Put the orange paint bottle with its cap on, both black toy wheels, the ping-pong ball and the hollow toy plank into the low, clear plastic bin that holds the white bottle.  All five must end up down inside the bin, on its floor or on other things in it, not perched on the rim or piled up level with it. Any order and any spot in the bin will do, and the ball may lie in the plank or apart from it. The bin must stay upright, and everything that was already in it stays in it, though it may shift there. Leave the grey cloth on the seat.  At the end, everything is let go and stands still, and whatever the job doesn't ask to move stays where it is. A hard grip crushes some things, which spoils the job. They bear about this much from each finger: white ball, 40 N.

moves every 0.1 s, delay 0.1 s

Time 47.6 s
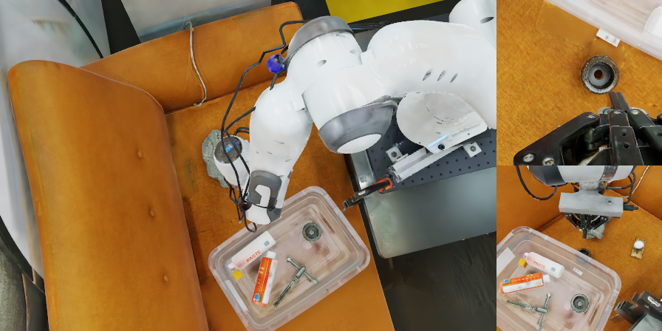C578 R509840301521597485447498415000e537673320

R515429489504476497500
R517437487504473497500
R521448485505472498500
R522457485505472498500
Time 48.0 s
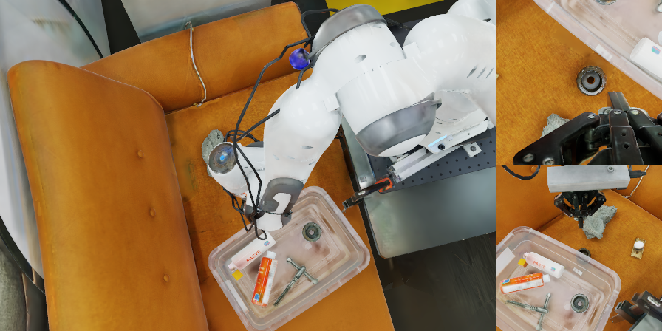C578 R512822296525596492467501406000e546657314

R523468484504472499500
R523476482504471499500
R523486482504471499500
R522494482504470499500
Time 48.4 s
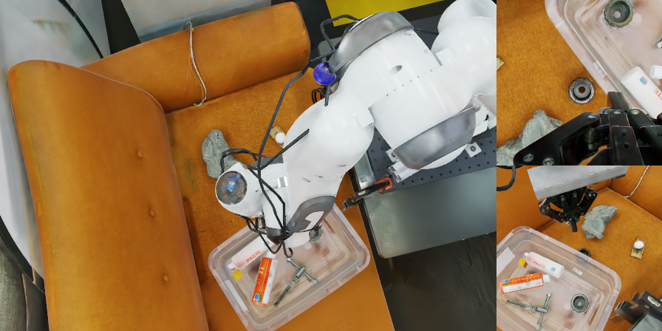C578 R518814288526596502493504400000e554650308

R521503483504470499500
R519509484504469500500
R516518485504469500500
R513525486504469500500
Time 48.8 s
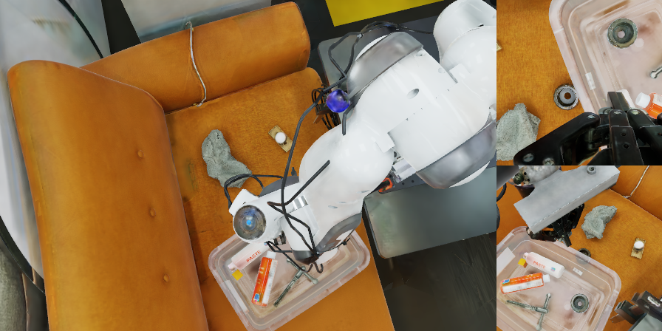C578 R526815280524596512521507403000e558650301

R509533486503470501500
R505540485503470502500
R502545485503471502500
R501549485502472502500
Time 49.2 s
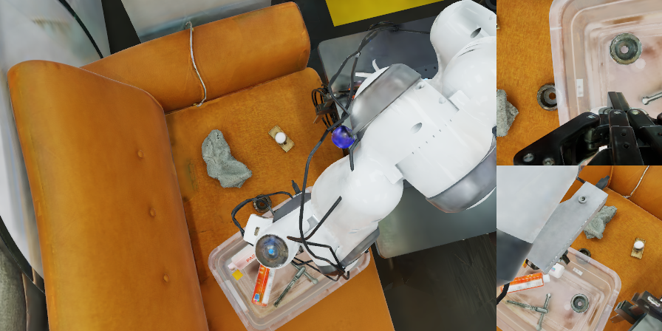C578 R532822276520596521547510412000e561656292

R499552486502479502500
R498553487501485502500
R496554489501490501500
R494554490500493501500
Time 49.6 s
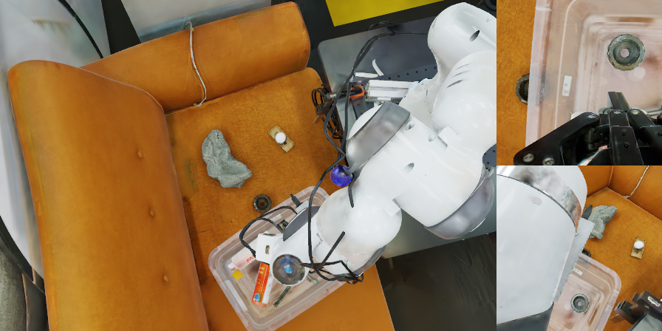C578 R536835272515595526562512422000e562667284

R493555491500495501500
R494556491500496501500
R494542492500496501500
R495540492500497501500
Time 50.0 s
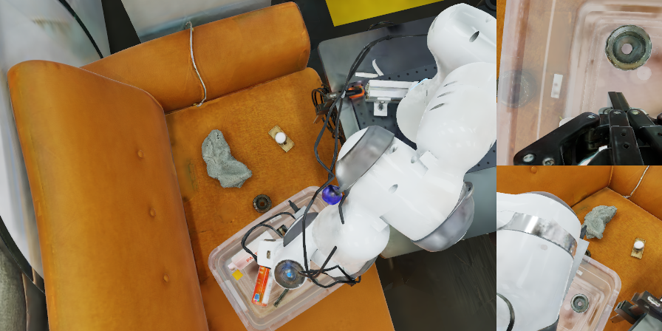C578 R537849270514595527564512424000e560680280

R495537492
R495535493
R495528494
R496525495
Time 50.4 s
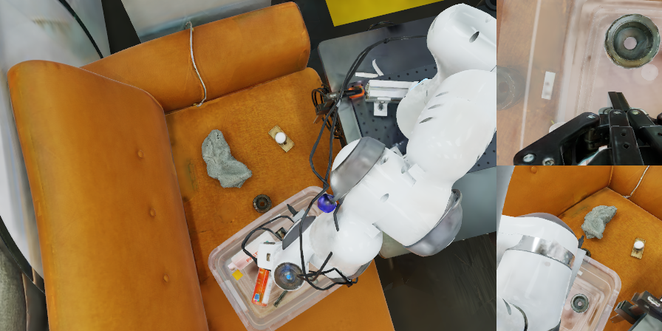C578 R537858270513595528565513425000e560688278

R496523495
R497521495
R497520495
R498518495
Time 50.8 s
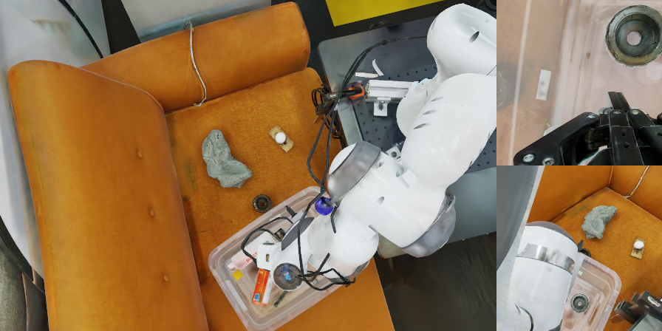C578 R536863269513595528566513426000e560694278

R498517495
R498517495
R499517495
R499514496
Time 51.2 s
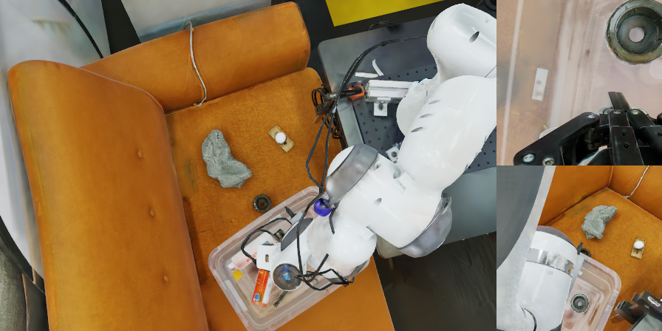C578 R536866269513595528566513426000e560697278

R499511496
R499508496
R499506496
R499506496
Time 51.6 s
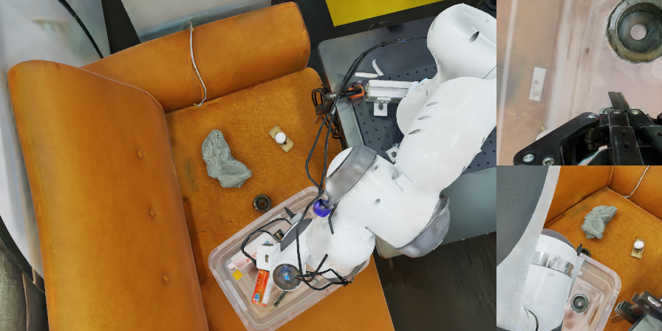C578 R536868269513595528566513426000e560699278

R500506497
R500505497
R501504498
R500502499
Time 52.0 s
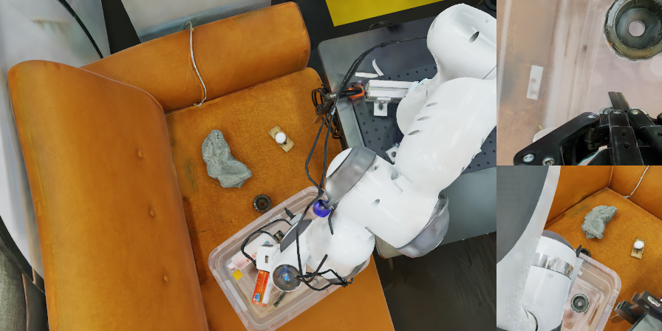C578 R536869268512595527566513426000e560700278

hold
hold
hold
hold
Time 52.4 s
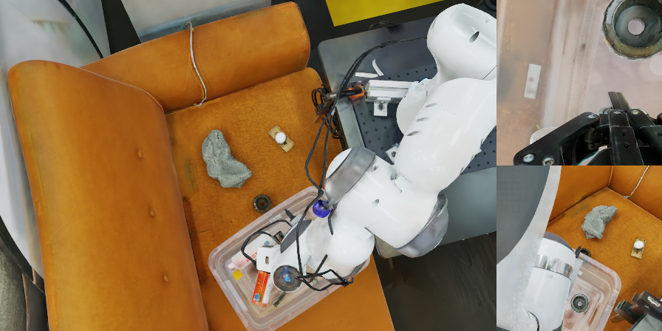C578 R536869268512595527566513426000e560700278

R498488498
R497477495
R493455492
R491434490
R490417495
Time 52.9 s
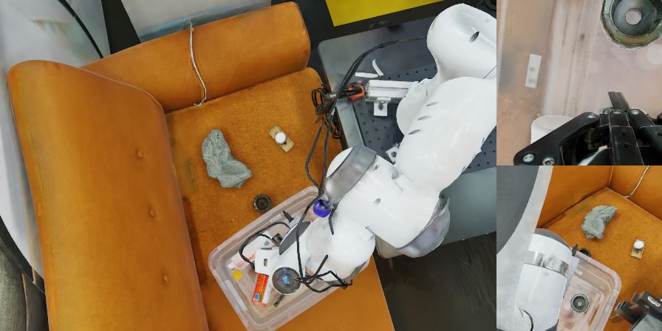C578 R534866265511596526566513426000e560697278

R490407500
R496426507502500498500
R495429517502501497500
R493431524502503497500
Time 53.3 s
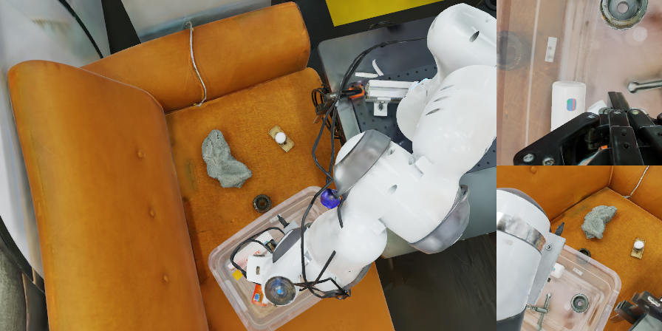C578 R528846260511596525564513425000e560680280

R489436530501510497514
R487440533500517497512
R489450534499522496520
R492459534498526496511
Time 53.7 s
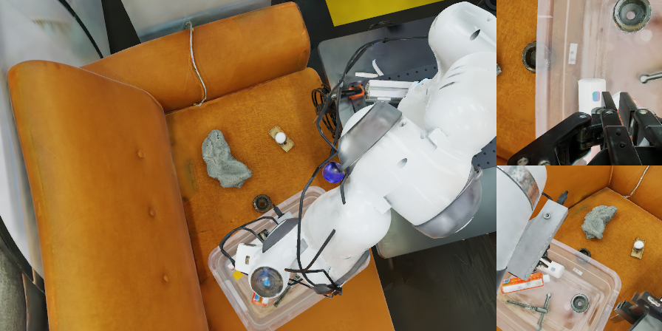C578 R522831266514596524556513418012e559668286

R495470533498527496519
R497477530497528497511
R499484528497528497519
R500488525497529497511
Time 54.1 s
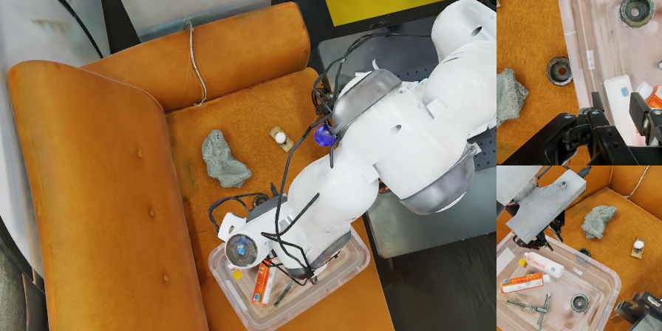C578 R516824276521596518533511406031e555661295

R500492523496529498518
R500494522496529498510
R499498521496528499517
R498501520496528500509
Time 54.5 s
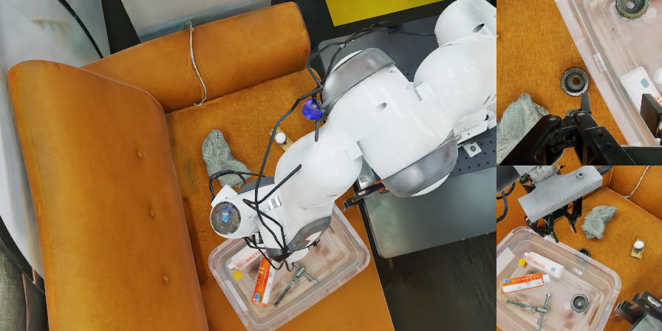C578 R513824285526596509505508400050e550661302

R498505519496528500517
R498510519496529500509
R498515518496529501520
R498520518497529501512
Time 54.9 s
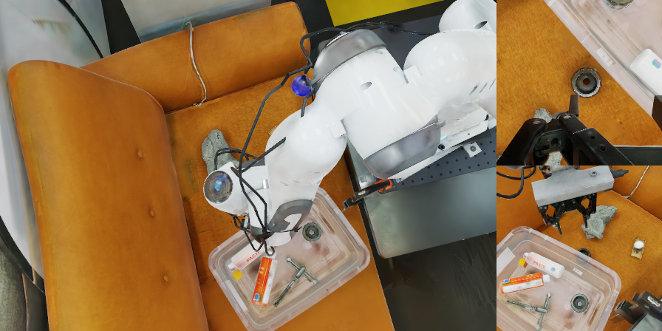C578 R511826292527596499477506403068e546662308

R499524517497528501511
R499528515497528501500
R499533513497528501500
R498538512497528502500
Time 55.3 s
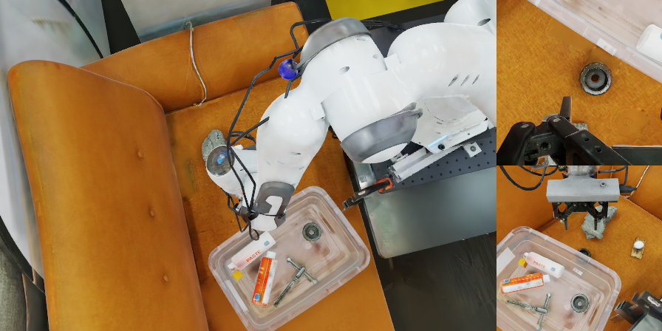C578 R510833298525596490451503413080e540667315

R499540508498523501500
R499539504498517501500
R499535500498512501500
R498525497499508501500
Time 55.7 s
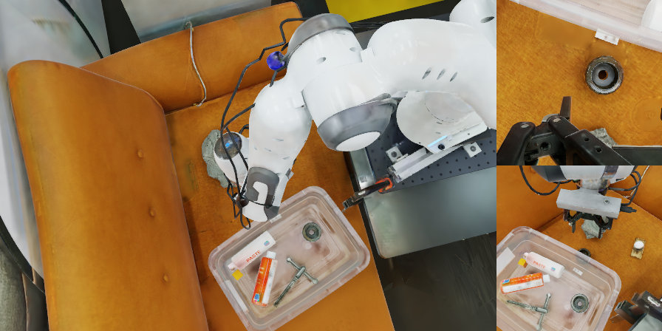C578 R510844302521596484434502425080e535675321

R499520496499505501500
R499516495499504501500
R499514495499503501500
R500513496
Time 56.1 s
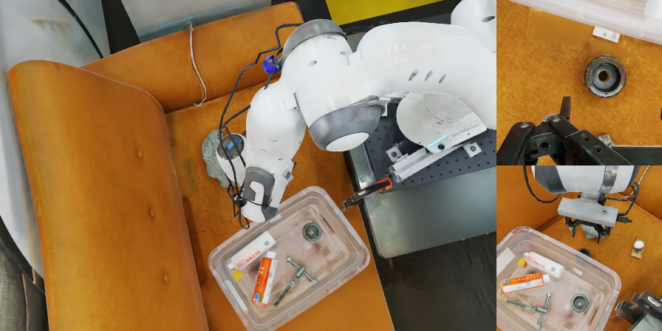C578 R510850302520596482432501427080e534681323

R500513498
R501512498
R501512499
R501512498
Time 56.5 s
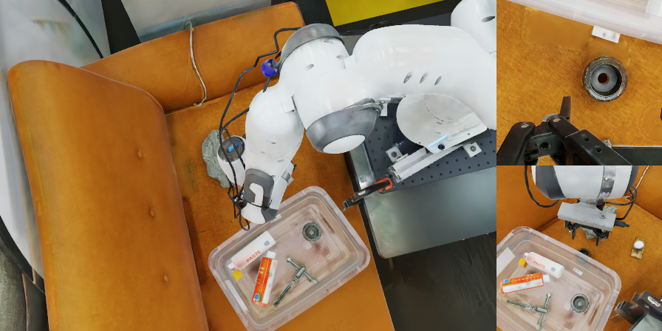C578 R510853301520596482431501427080e533685322

R500509499
R500506499
R500503499
hold
